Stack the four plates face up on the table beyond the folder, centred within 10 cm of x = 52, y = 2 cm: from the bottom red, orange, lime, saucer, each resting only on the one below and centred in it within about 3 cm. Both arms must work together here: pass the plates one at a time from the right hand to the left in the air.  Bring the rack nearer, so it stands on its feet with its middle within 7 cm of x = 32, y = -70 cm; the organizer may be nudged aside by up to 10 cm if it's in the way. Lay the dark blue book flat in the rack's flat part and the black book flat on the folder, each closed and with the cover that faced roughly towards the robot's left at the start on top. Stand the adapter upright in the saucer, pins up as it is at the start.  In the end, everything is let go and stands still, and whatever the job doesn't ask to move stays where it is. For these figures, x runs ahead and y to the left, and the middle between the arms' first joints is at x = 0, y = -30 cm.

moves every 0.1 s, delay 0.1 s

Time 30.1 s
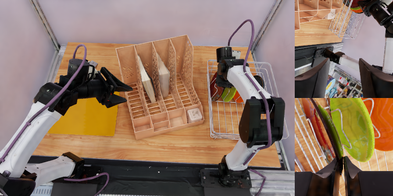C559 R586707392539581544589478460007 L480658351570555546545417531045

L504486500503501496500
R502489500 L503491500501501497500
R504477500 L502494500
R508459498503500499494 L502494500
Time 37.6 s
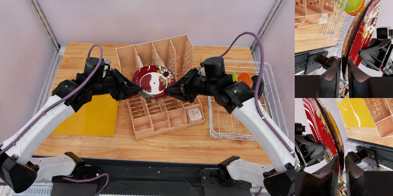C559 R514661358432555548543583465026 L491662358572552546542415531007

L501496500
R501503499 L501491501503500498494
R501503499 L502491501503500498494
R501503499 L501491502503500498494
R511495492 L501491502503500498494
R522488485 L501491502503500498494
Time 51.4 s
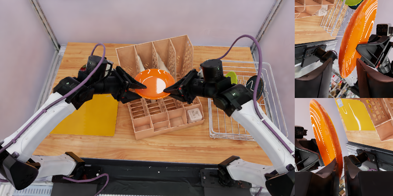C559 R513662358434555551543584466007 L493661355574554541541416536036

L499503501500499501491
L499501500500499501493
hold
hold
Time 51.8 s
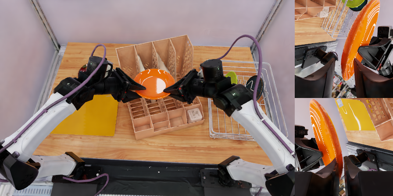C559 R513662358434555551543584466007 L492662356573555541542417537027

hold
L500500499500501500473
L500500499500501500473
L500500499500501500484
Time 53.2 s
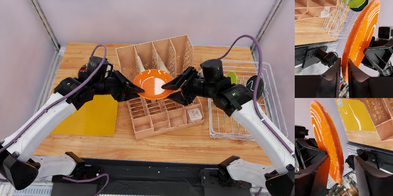C559 R513662358434555551543584465042 L492662356572555541542417537007

R509493493
R518487487
R537484484500500495500 L486502500500495500494
R553481483500499490500 L471504500501490500494
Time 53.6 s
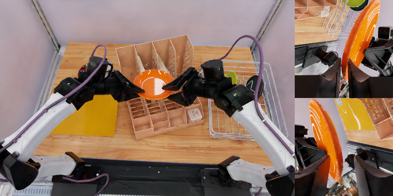C559 R515661357434555551543583465042 L492662355573555541542417537007

R566496497499499478500 L445507500502482500494
R570517507496497469500 L425504500505475500494
R571537514492495461500 L414504500506472500494
R573546516490494458500 L413507499505471502494
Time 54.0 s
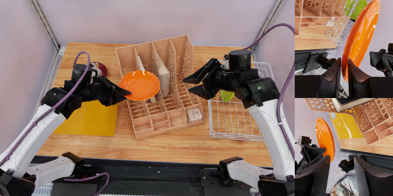C559 R534655360447563558554577466042 L476665356565554554535417543007

R576547516490495456500 L415513499503472503494
R580540515493496456500 L418517497501474503494
R582534517495496456500 L420520498501476502494
R584533520495497455500 L423521499501478501494
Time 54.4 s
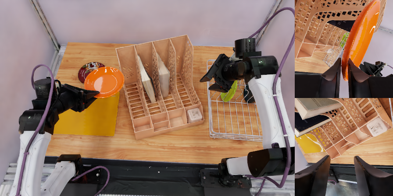C559 R554668370475583550578548461042 L446668357539551576520414548007

R584536523494498455500 L435525513501481501494
R584536525494499455500 L445529528501483501494
R577540528496500457500 L465533550501488501494
R570546529497500459500 L472531568503487502494
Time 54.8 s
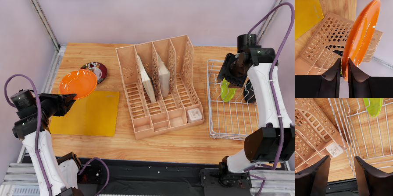C559 R575679378508588546591513461042 L425677361518553583507416553007

R556551524497501466500 L481528581504486503494
R546548522498501471500 L486523587506484504494
R534534518500501478500 L485519590507482505494
R527523514501501483500 L485516590509481505494
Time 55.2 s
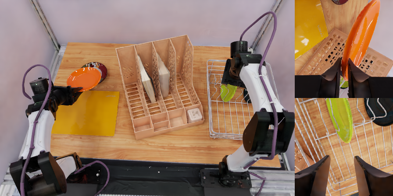C559 R589695385533584543591484462042 L425694382516561578505421561007

R520511508501502488500 L484515586510482504494
R515506502500502492500 L484511584512483504494
R512505498498501494500 L484510574514486503494
R510506494497501495500 L485513565514488503494
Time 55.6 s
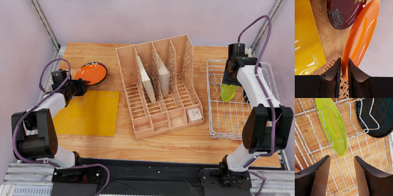C559 R593698389540580546589478460042 L425711402507565576502424565007

R509507493496501496500 L487516552513491502494
R509508492495501496500 L489517545513493502494
R507506492496501497500 L490507538513494502494
R505505494497501498500 L491498534513494502494
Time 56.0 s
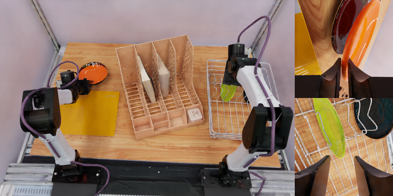C559 R594698389542579545589475461042 L424726411503564576499424564007

R503503495 L492486528513495502494
R501501497 L493479525512495501494
L493477521510495501494
L492479518508495501494
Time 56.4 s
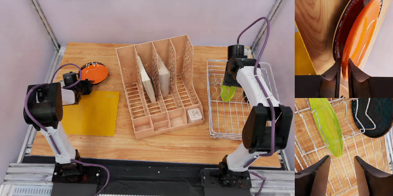C559 R595699388543579544588473461042 L424729415502561579500421561007

L493481517507495501494
L493482516507496501494
L494483515507496501494
L495489510505497500494
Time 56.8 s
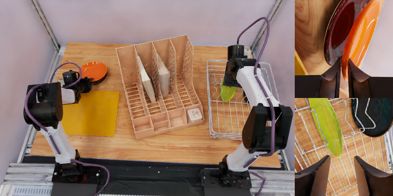C559 R595699387543579543588473461042 L423726418500558582499418558007

L497495504
hold
hold
L500502499
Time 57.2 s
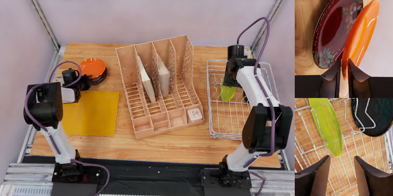C559 R595699387543579543588473461042 L422724420498555584497416555007

L501502499
L501502499
L501502499
L500502499
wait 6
R504507505 L501506500499499501494
R507514508 L502511500499497502494
R511522512 L503515501499496502494
R512529514 L503517501499495503494
R509527514 L501516500500494502494
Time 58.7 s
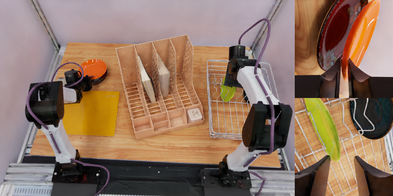C559 R597702388544579542587473459042 L424727420496556583498417556007

R506521514 L498514499500494502494
R502512511501498500490 L497509498500495502494
R500507508501498500490 L497506496500496501494
R500505504501498500493 L497505495
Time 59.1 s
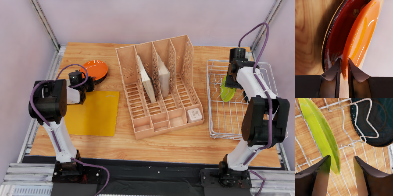C559 R600708391544579541587473459037 L424730421492555583498417555007

R499504503 L498505495
R499504503 L498507494
R499504502 L499508493
R499503501500499501491 L499508493
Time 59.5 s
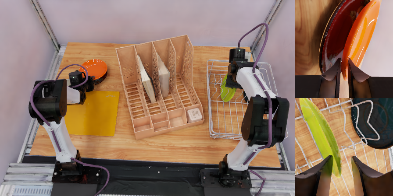C559 R600708392544579542587473460033 L424730421491554584497416554007

R499502500499499501491 L500506495
R500502499499500501493 L500503498
hold
hold
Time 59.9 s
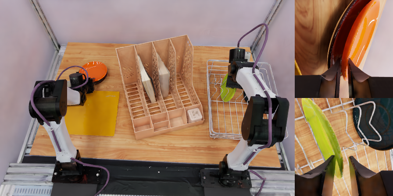C559 R599709392543579543588473461024 L424731420490555583497417555007

hold
R500500499500500500477 L500494499500500500514
R500500499500500500477 L501489499500500500514
R500500499500500500487 L502484490500500500512
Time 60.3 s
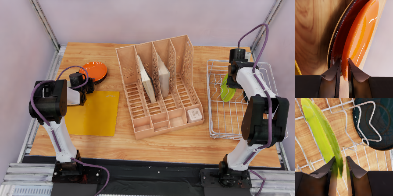C559 R599709392543579543588473461011 L424731420490555583496417555013

R500500499500500500494 L503479480
R500500499500500500494 L504466471
R500500499500500500494 L504456468
R501489499 L504443469
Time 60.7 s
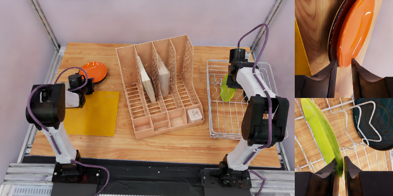C559 R599709392543579543588473461008 L425726415490554583496416554020

R503479498 L504439468497501501500
R505463498502501500494 L505443459494505500500
R507448497504501499494 L506448452491508500500
R511427496514504498494 L508449445491514500500
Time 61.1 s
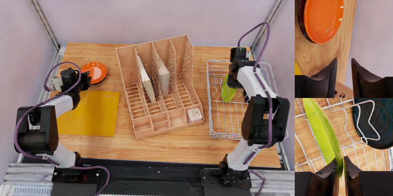C559 R600707391542581541589473463007 L426703407491549587497413549020

R514411494523506497494 L510446441491520500500
R510398490530508499494 L515447437492524501500
R503393489533508501494 L523449435491528501500
R474416485525505513494 L539456434491532500500
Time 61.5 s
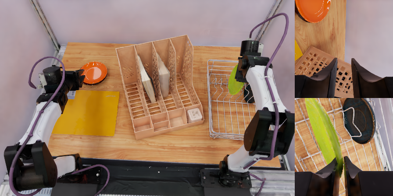C559 R602687389544573552587479456007 L426682393502548588504412548020

R448442480515501523494 L549461433490535499500
R425468475506497533494 L563468435491537499509
R411482472500493538494 L571472436492538499509
R405486469498492541494 L580477439493539499512
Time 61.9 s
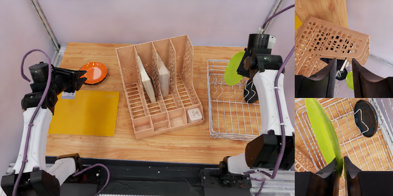C559 R591671384532572561588501452007 L438667378526550583518413546025

R406483467498493541494 L580479443494538499507
R405478467500494542494 L576480448495535499510
R405476467500494543494 L572480453496532500506
R405477467499494543494 L561483461496527500508
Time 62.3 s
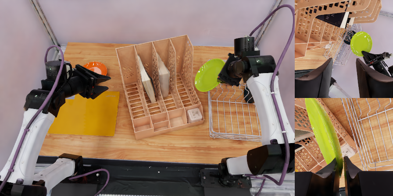C559 R564670375499581559586531458007 L463660363556551566534414538037

R406482467497493543494 L550485468496522500500
R407482471497493543494 L533489477497515500500
R408479475498494543494 L521491483497510501500
R419475481500495540494 L510493488498505501500
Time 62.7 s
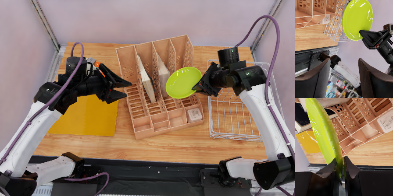C559 R538670364467579552573557461007 L481656354571551549542414529043

R429471485502496536494 L503494492498502501500
R445469492503498530494 L498495494
R454469494504498526494 L497496494
R468470498505499520494 L497496494
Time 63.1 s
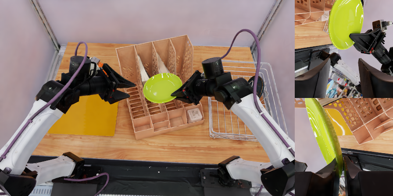C559 R520670359445569547556572460007 L483656354572551547543414528043

R479473499505499514494 L497496494
R486474500506499510494 L498496495
R489476499506498508494 L499498495
R490478498506497507494 L500500496
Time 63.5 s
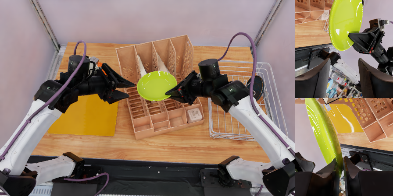C559 R515668359440564548549577459007 L482654353571552547543415529043

R491479498506497507494 L500501498
R492481497505497506494
R495485498504498505494
R497490499502499503494
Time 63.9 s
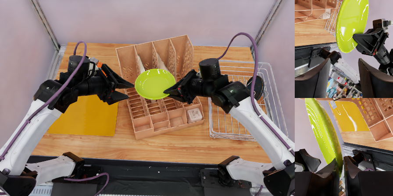C559 R514665358437560549546580462007 L482655352571553546544415530043

R499495501
R500498501
hold
hold
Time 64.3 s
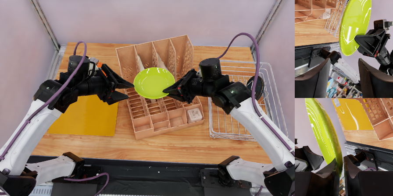C559 R513663358435558550545582464007 L482655352571553546544415530043

L508509504497500497500
L516519507494500495500
L524527513493500495500
L529535516492500496500
L526529517495500497500
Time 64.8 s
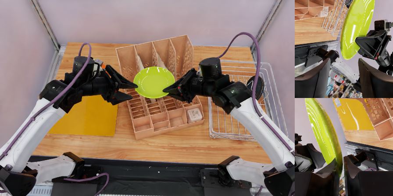C559 R513662358435557550545582464007 L486658354573553543541415533043

R500502500 L522522516498499497500
R500502500 L513513512501498498492
R500502501 L506509508501498499492
R500502501 L502509506501498500494
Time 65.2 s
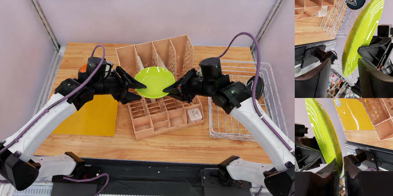C559 R513662358435557550545582464007 L493663357576552540539415536039

R500502500 L499511505
R501502500 L499512504
L499513503499498502500
L498512502499498502491
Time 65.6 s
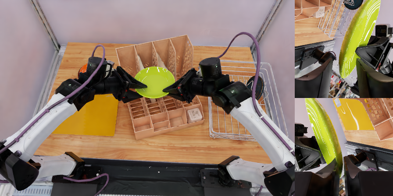C559 R513662358435557550545582464007 L493663357576551541538415535036

L499507502499498501491
L499503502500499501493
hold
hold
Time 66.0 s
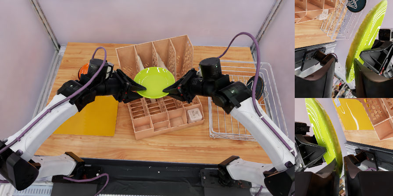C559 R513663358435557550545582464007 L493665358574552542539415536027

hold
L500499500500500500473
L500499500500500500473
L500499500500500500484
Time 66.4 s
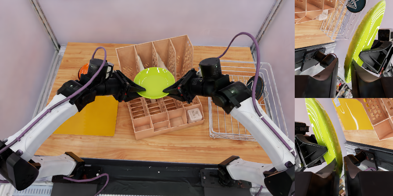C559 R513663358435558549545581463007 L493665358575552542538415536012

R500498502 L499502498499500501493
R499498501 L499502498499500501493
R499498501 L499502498499500501493
R499499501502500500536 L499502498
R500498502502500500536 L499502498
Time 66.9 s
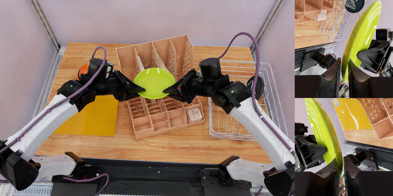C559 R513663358435558549545581463009 L493665358575551543538415536007

R500499501502500500531 L499502499
L501497500
R501502499 L502495501
R501503498 L502495501502501498494
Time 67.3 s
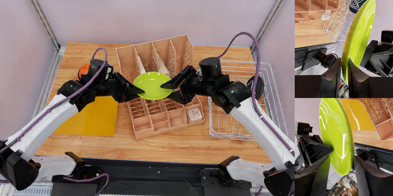C559 R513662359435557550544582464043 L492667358573554542540417539007

R501503498 L502495502
R511495491 L502495502
R521487483 L502495501
R542485482498500494500 L489493508502497499494
R559485483498500489500 L475491515502493500494
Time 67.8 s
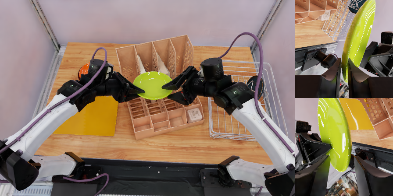C559 R515660357435557551545582465043 L492666358573554542540416538007

R573503495496500480500 L453488525502486500494
R578524501492498473500 L435484532502481501494
R579540506488496469500 L425479532503479502494
R579545507486494467500 L423476530503480502494
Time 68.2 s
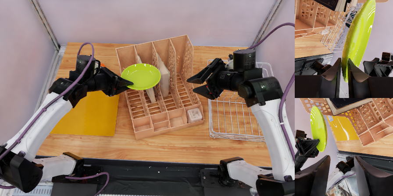C559 R539655360451565558555575464043 L478665368564554554533416544007

R579543507487493467500 L425476528503481502494
R580538506490494467500 L426479527502481502494
R583535508492495466500 L428483528500481502494
R585534510492496466500 L429486531499481502494
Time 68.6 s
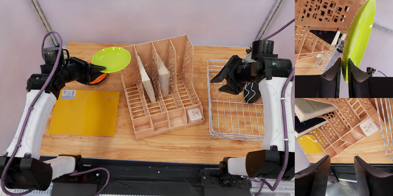C559 R564667367474582551575551458043 L453658381547552572523415547007

R587533514491497466500 L429491534499480502494
R588532516492498466500 L429494536499479502494
R589532519492499465500 L439512540499478502494
R590531522494500464500 L445527545500477503494
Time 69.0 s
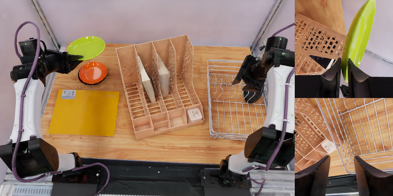C559 R589676372500589546587523457043 L430657393528554579513416552007

R585538525495500464500 L465547546500479502494
R581546527495501464500 L478564544499480501494
R564555523495502469500 L491574541498482501494
R551557522496503473500 L501573540500483501494
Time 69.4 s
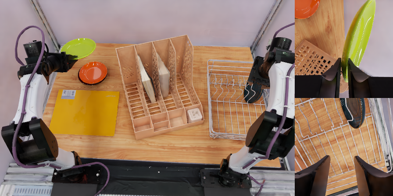C559 R611687380528586542590492458043 L421674405513558580506419558007

R538544517498503479500 L501566538503485501494
R528531515500503483500 L498561535504485501494
R519516510501503489500 L494556530505487501494
R512510504500502493500 L492553526506489501494
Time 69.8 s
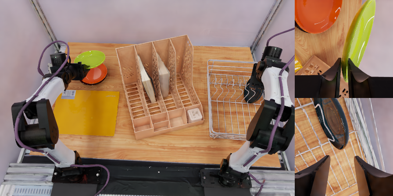C559 R622700384544580540586474457043 L426700414506562578502422562007

R505509500498502496500 L492548521506491501494
R502511496497501498500 L493545517506493501494
R501513494496502499500 L493532514507495501494
R500514494495501500500 L495521511506496501494
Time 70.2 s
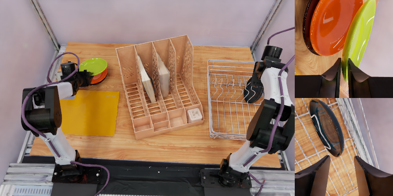C559 R624699386548577542585471456043 L425719418501562578499422563007

R499512494496501500500 L495506508506496500494
R499508496497501501500 L495498506505496500494
R499505497 L496497503503497500494
L496500500501497500494
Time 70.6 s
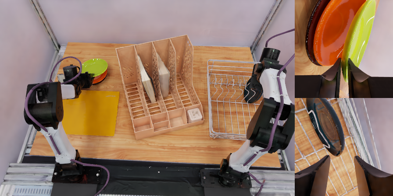C559 R624702385549578539584469456043 L425722421500559581499419559007

L497502498500497500494
L497502498500497500494
L497503498
L498502499
